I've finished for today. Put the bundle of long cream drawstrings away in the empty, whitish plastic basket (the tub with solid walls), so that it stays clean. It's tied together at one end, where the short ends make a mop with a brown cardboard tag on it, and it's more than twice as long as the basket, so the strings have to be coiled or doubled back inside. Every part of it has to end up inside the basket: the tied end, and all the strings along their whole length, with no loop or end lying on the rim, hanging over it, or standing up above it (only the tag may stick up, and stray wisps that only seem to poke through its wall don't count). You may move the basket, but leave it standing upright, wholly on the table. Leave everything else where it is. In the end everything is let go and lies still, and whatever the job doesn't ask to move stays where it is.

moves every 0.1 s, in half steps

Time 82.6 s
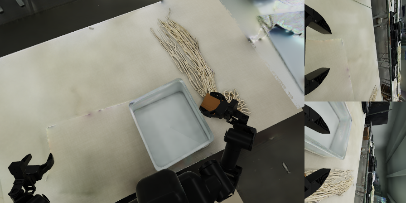C570 R570767351426527562565501576095e595792245 L366766280496557582600500505095e408770177

R504502505501502498500e502498501
R518506514502504492500e511496501
R534510530505508482500e525490504
R552514543507514474500e537484506
R567516556509516466500e545478508
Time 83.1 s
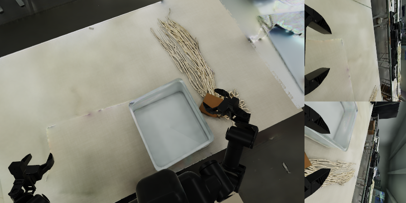C570 R579769358436534569570487570095e600790246 L366766280496557582600500505095e408770177

R582514567512518456500e554472513
R594506575516520449500e562464515
R598494580519518442500e568456516
R598480584523514435500e570446522
R591466589529510429500e573438525
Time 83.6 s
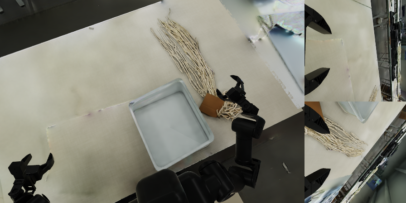C570 R604765379470542586561439551095e616778251 L366766280496557582600500505095e408770177

R576454591531506426500e571428529
R554444590532498422500e567420536
R525436588534488419500e562412542
R493440585532478415500e553404549
R459454578529470416500e543400555
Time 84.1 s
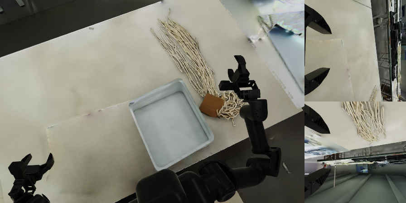C570 R612748400488527596504404527095e631759260 L366766280496557582600500505095e408770177

R428476568526460417500e531396557
R406508554519450417500e519394562
R397540536510444422500e504396568
R398572516500440423500e490398570
R412600496491438427500e477402574
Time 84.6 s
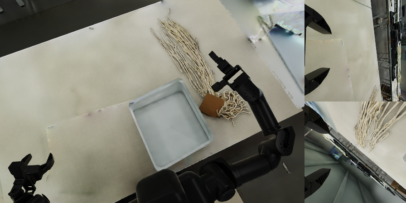C570 R585753411458530585429431489095e633730279 L366766280496557582600500505095e408770177

R432620475482438432500e463408573
R461628459471442435500e452418574
R488622446464448440500e440424574
R519604440462456444500e432430568
R538586437458464446500e426442562
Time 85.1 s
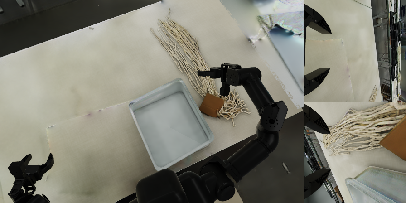C570 R577780400450571549414466463095e621711295 L366766280496557582600500505095e408770177

R550564436457474450500e421454560
R554540438458482455500e417464553
R552518444461488459500e418472547
R548500453466496462500e419482541
R536486462470500466500e425488535
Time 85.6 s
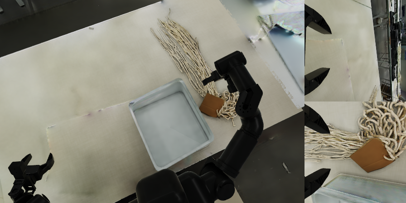C570 R590787383482598509410487457095e599702309 L366766280496557582600500505095e408770177

R526478468475504471500e430494529
R516476474482506474500e438496523
R508476481486506479500e449496516
R506478485489506483500e457500513
R501484489492504489500e468502508
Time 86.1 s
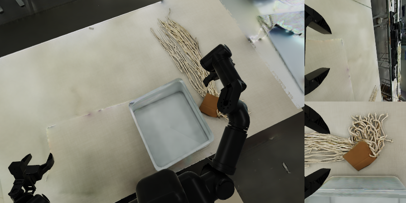C570 R593781378500600495407498462095e586701314 L366766280496557582600500505095e408770177

R501492494497502494500e485500503
R504498497e495500502
hold
hold
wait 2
R500512500
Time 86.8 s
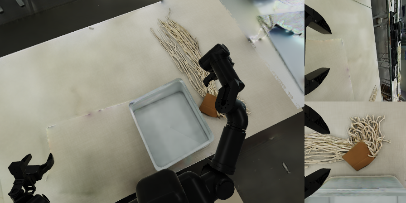C570 R593781377503600494407500463095e584701314 L366766280496557582600500505095e408770177

R503524499500502500500
R505530498498504499500
R507530499
R504532500
R503526499
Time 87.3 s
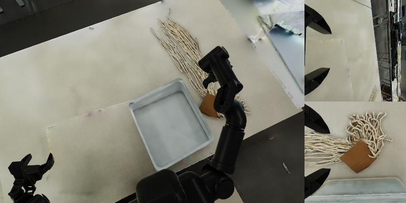C570 R594788377503600493406500465095e584705315 L366766280496557582600500505095e408770177

R505526498499502502500
R504528500497502501500e486512506
R505532498e486514506
R514528499500502496500
R512530499
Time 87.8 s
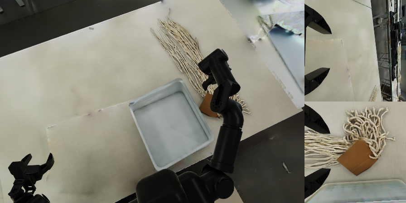C570 R595795376503600492406500466095e582708316 L366766280496557582600500505095e408770177

R507524499500502500500
R505526498
R504528500498502499500
R505532498e486526506
R507532499499502497500
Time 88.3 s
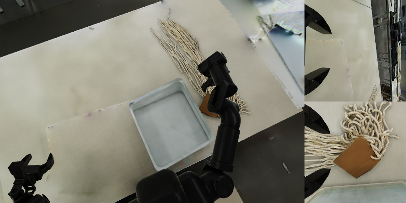C570 R596802376502600491405499468095e581713317 L366766280496557582600500505095e408770177

R513530500
R507526499
R504526497
R501528498
R502532496
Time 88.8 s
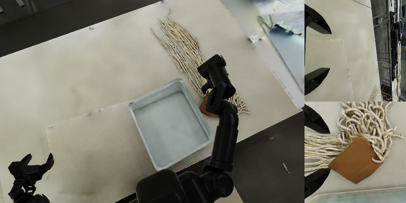C570 R597808376504599490405500468095e581717318 L366766280496557582600500505095e408770177

R504530497
R504530497
R504530497
R502528496
R503512499500502500480
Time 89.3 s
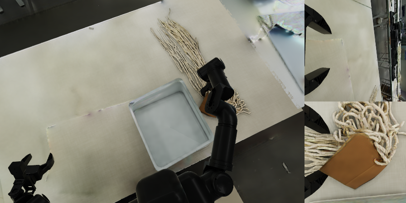C570 R597815375504599491405500468094e581720318 L366766280496557582600500505095e408770177

R502498501499502502480e495502502
R500492500500500500462
R495496497499498502469
R488502493498500504460
R481508490497500505467
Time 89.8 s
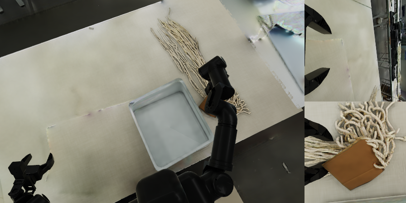C570 R601811377507599492405505469056e581719318 L366766280496557582600500505095e408770177

R477514488496500507475
R474518486495498509484
R466512482494498511492
R473504483493498510495
R497494494
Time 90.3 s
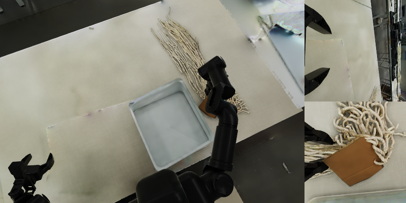C570 R597811375503599490405499468036e581718318 L366766280496557582600500505095e408770177

R504492502
R502496501501502498464
R502496501501502498464
R500498500502500501466
R500498500502500501466
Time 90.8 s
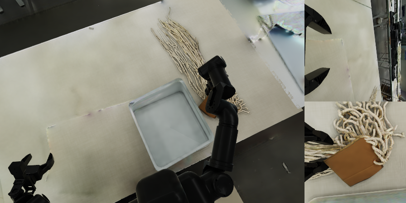C570 R598810375504599490405500469035e581717318 L366766280496557582600500505095e408770177

R500498500499500502466
hold
hold
R502498501
hold
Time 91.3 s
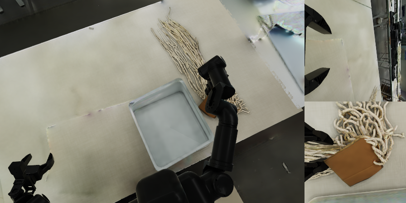C570 R597810375503599490405500469035e581717318 L366766280496557582600500505095e408770177

R502486501
R504474502
R503468504
R501470503
R502470501
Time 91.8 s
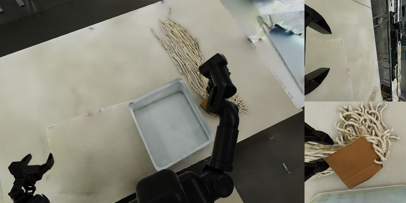C570 R598804375503599490405500469035e581715317 L366766280496557582600500505095e408770177

R501468503
R503468504
R503476504
R501488503
R500496500
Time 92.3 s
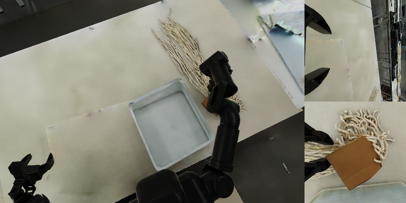C570 R598799376503599490405500469035e581712317 L366766280496557582600500505095e408770177

hold
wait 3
Re503496499
R500496504503502499490e504494497
R501494507504502500490e506490497
R501492512507502504490e509488496
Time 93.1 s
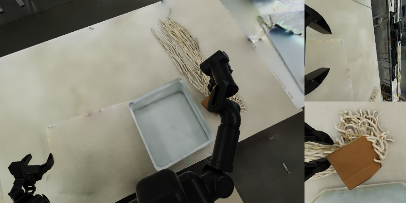C570 R598798376503600492405500470035e582711317 L366766280496557582600500505095e408770177

R500492516510504503490e511486497
R506488519511506501490e512484495
R502484522512508502490e510484494
R505482525514510503490e513480493
R505478530516510504490e515480492
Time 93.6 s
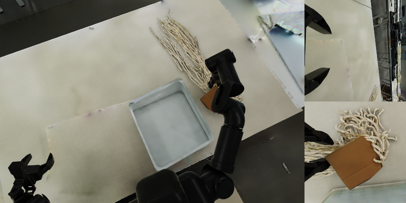C570 R599795381500600501403500476035e584707315 L366766280496557582600500505095e408770177

R508474532516512504490e519478490
R508472532518516505490e520476488
R511468535520518504490e523472487
R515462535520520504490e524472485
R515460535520524506490e524476485
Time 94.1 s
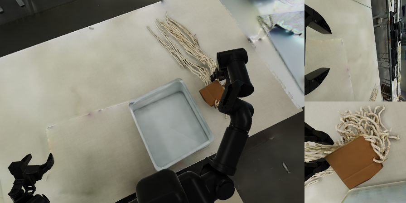C570 R601787389497598518400498494035e590700312 L366766280496557582600500505095e408770177

R518458534520526506490e525478484
R523454533520528506490e526476482
R525450529517532507490e526476480
R529450527516534508490e526480480
R532448524515536510490e527480478
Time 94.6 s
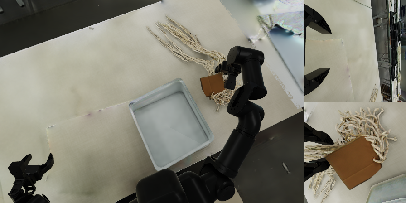C570 R606776397498594533403490521035e597694307 L366766280496557582600500505095e408770177

R537448515512538511490e528480477
R540450510510540512490e528482477
R541452504505540512490e528484477
R539454498504540514490e528488477
R537456495503540515490e530486473
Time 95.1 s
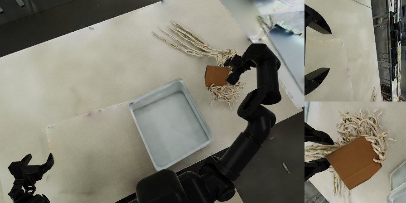C570 R615764397500592538419478554035e605690301 L366766280496557582600500505095e408770177

R535460485499540520490e529488475
R532464478496538520490e527494476
R534466475493538521490e527494476
R524468472490536524490e526496477
R521472468490532524490e526498477
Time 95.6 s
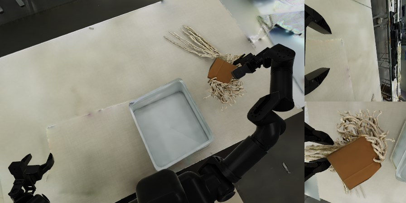C570 R622756390493595532447470579035e612688295 L366766280496557582600500505095e408770177

R517474468490530524490e524496476
R510476464488528527490e521498477
R504478463488524527490e520500479
R503478465486520526490e519502481
R497478467488518527490e517504484
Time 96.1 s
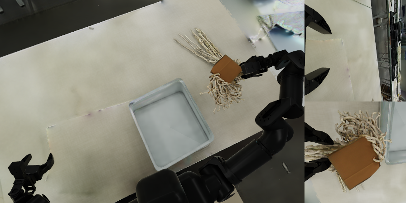C570 R623751380476594523473471592035e617688290 L366766280496557582600500505095e408770177

R497480471490516524490e516502483
R497480471488512523490e515502485
R494480474490510522490e513504489
R496482478492508519490e511500488
R494484481493506517490e509502491
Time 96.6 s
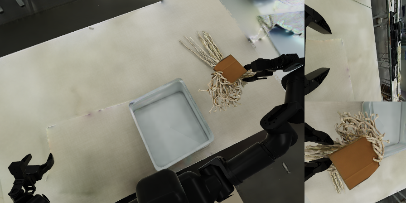C570 R622746373461590516486476596035e620689286 L366766280496557582600500505095e408770177

R495488488495506513490e506502494
R496490491497504510490e505500496
R497492494499502506490e502500496
R498496499e500502500
R499496502
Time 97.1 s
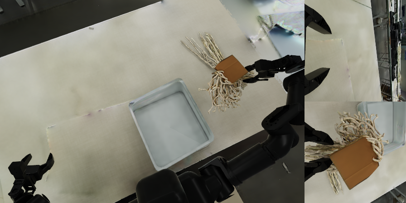C570 R622745371456588515490478597035e621689285 L366766280496557582600500505095e408770177

R498496504
R496496503
R496496503
hold
hold
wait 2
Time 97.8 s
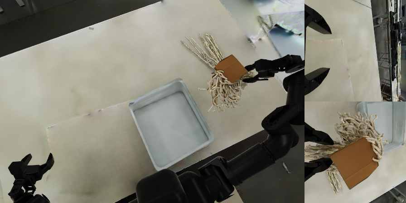C570 R622745371455588516490477597035e621689285 L366766280496557582600500505095e408770177

R491494509503502504490e500500500
R468478530509508516490e502498496
R437450559519518533490e502492492
R412422580526526545490e503488486
R399394591528530554490e503484481
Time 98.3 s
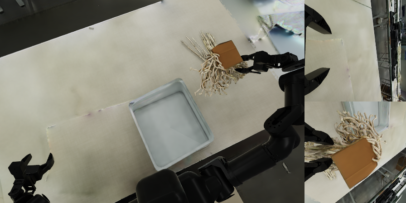C570 R611736383442575533509466594035e622687284 L366766280496557582600500505095e408770177

R396374589526534562490e505484478
R399364580519538567490e507482474
R405368563511538565490e507482470
R409380542502536560490e508482468
R412404521494530554490e508484468
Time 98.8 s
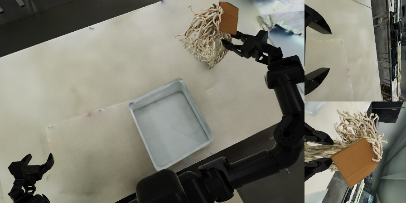C570 R586702404432528568564478574035e623683277 L366766280496557582600500505095e408770177

R412428499487524545490e508486468
R416452480481518535490e508488468
R419466466481514524490e509490471
R428478461483508516490e507492474
R443486463488504510490e505496482
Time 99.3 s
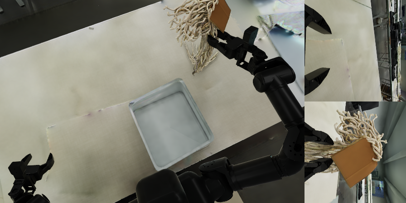C570 R568695399438524574578507563035e625680270 L366766280496557582600500505095e408770177

R466490475494502506490e504498488
R483490489e503500495
R495492497
R498492499
R498492499
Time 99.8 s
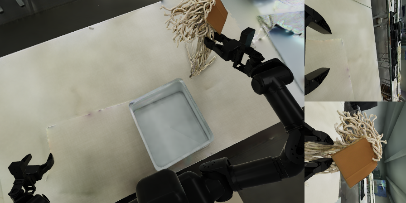C570 R565695397438525574578510562035e625680269 L366766280496557582600500505095e408770177

R498494499
R498494499
R498494499
R499496502
hold
hold
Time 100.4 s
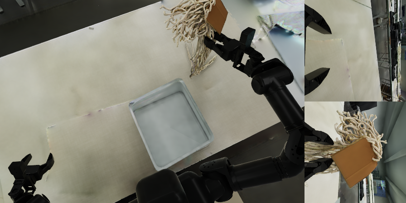C570 R565694397437524574578510562035e625680269 L366766280496557582600500505095e408770177

hold
R501492503e497496501
R501472507503506499490e494492499
R500444509505512498490e490486497
R497414510509516500490e486480497
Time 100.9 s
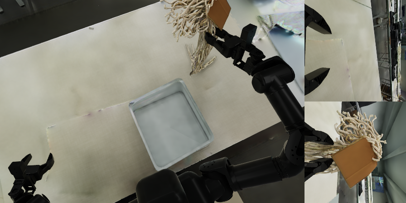C570 R565686399442522579581508558035e624678269 L366766280496557582600500505095e408770177

R492388507511520501490e481474497
R487370500512522499490e477470497
R477356488513522500490e473468495
R469346472514522503490e472466494
R461346454513522505490e468464492
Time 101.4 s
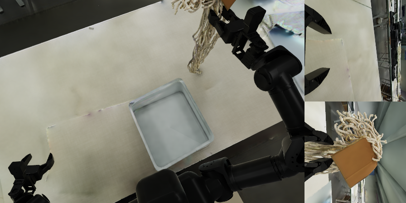C570 R562652396461513591592505539035e618671268 L366766280496557582600500505095e408770177

R452348438512520504490e465464493
R442356422510516503490e463464494
R436366407508512502490e461466493
R434382394506510501490e462468491
R433398387506506501490e464470492
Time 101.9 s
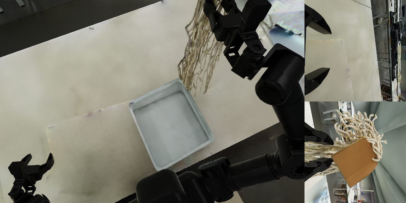C570 R548619374475506597597505525035e609662266 L366766280496557582600500505095e408770177

R435414384505504498490e465474493
R443430386e465476493
R447442390502500496490e467480494
R459454403503498495490e472482494
R464466415503498495490e478486495
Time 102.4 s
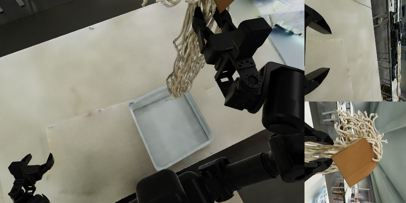C570 R536605348476504597597503524035e601657264 L366766280496557582600500505095e408770177

R475476432503498495490e481490497
R481484451e488494498
R492492473e491496500
R496500491e496498500
R499504502
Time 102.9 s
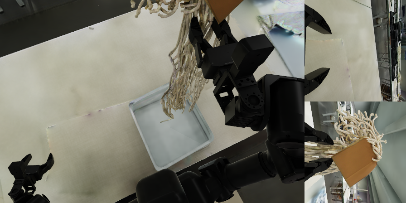C570 R532600337475503597597501525035e599655263 L366766280496557582600500505095e408770177

R500504504
R500504504
R500504504
R500504504
hold
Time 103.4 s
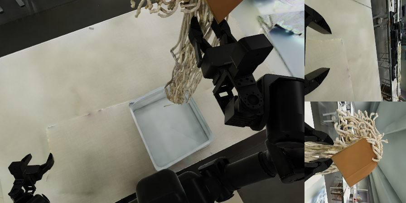C570 R532601337475504597597501525035e599655263 L366766280496557582600500505095e408770177

hold
hold
hold
hold
hold
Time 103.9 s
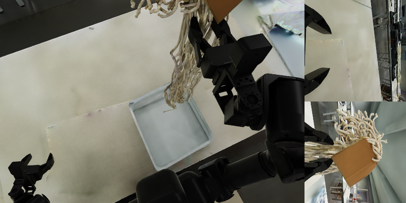C570 R532601337475504597597500525035e598655263 L366766280496557582600500505095e408770177

hold
hold
hold
hold
hold
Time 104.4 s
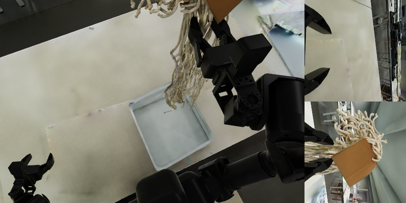C570 R532601337475504597597500525035e598655263 L366766280496557582600500505095e408770177

hold
hold
hold
hold
hold
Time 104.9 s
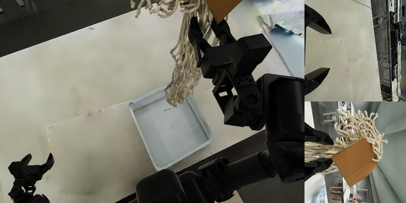C570 R532601337475504597597500525035e598655263 L366766280496557582600500505095e408770177

hold
hold
hold
hold
hold
